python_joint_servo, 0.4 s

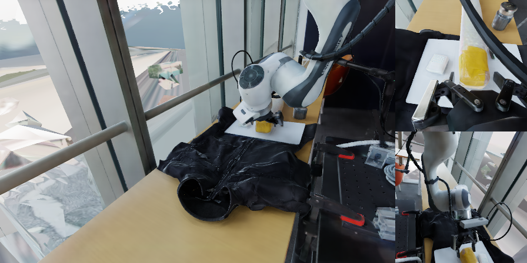R joints 13 36 -21 -119 -64 145 -44, 567 -190 53, 8 -70 -71, -99 -12 1, 88. Camera 347 563 407, 55 -72 -44, -82 -56 -10
arm.servo_j([0.231, 0.634, -0.371, -2.069, -1.114, 2.535, -0.766])
arm.gripper.move(0.088)

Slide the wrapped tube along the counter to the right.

arm.servo_j([0.227, 0.631, -0.369, -2.070, -1.116, 2.535, -0.768])
arm.gripper.move(0.044)
